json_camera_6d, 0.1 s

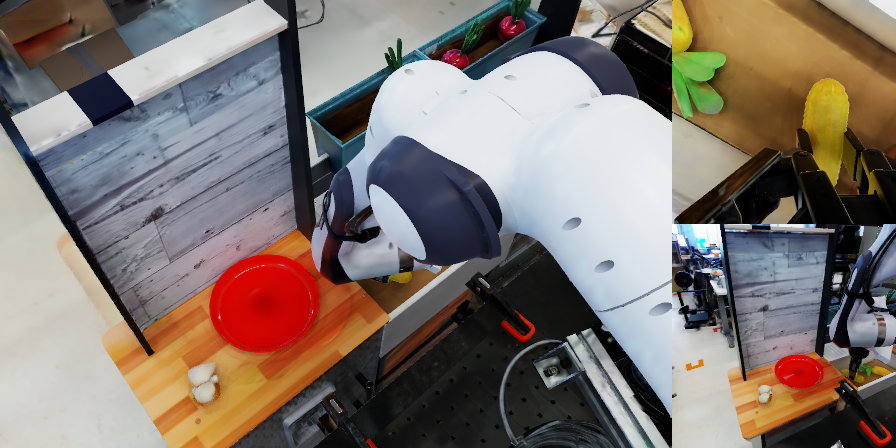R 96 80 1130, 5 51 86, -32 82 -47, 28. Camera 1038, 0 -57 -83
{"arm": {"position": [0.096, 0.080, 1.130], "rotation": [0.945, 0.257, -0.203, -0.324, 0.823, -0.467], "gripper": 0.028}}

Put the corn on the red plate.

{"arm": {"position": [0.099, 0.080, 1.105], "rotation": [0.945, 0.245, -0.217, -0.322, 0.817, -0.478], "gripper": 0.000}}
